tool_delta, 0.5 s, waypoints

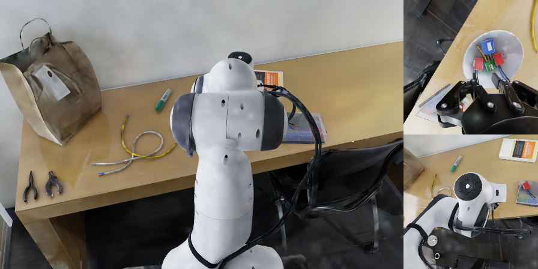R 108 986 976, 2 98 20, -76 -11 64, 44. Camera 1101, -1 73 68, 100 1 0

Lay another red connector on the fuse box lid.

R502503500500499502499
